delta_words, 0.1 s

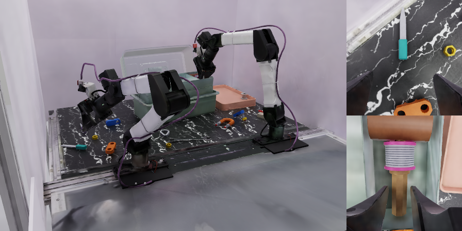R 155 398 1539, -27 77 57, 88 -4 47, 31. L -328 465 1081, -78 57 24, 30 1 95, 81. Camera 583, 0 37 93, 100 0 0

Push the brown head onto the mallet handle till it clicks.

R right 1 up 1 near 1 tipaway 0 open 2 L tipaway 0 close 1
